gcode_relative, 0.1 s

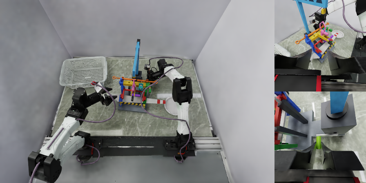R 446 -89 58, -5 86 -50, 95 -11 -29, 17. L 256 129 239, 57 -82 -11, -82 -57 1, 61. Camera -150 -2 952, 50 -2 -86, 0 -100 2

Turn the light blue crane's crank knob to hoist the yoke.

T1 G91 G1 X0.0 Y0.6 Z1.3 A0.2 B0.1 C0.1 S0.0
T2 G91 G1 X0.0 Y0.0 Z0.0 A0.0 B0.0 C0.0 S59.9
